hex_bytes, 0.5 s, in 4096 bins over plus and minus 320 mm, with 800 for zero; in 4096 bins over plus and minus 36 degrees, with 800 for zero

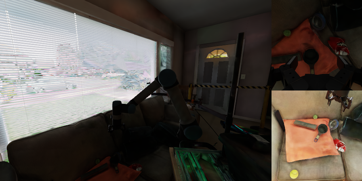R -172 541 877, -3 100 -2, 95 4 30, 85. Camera 905, 0 17 99, 100 1 0

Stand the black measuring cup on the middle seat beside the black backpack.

60F72B99F8087F57A7002
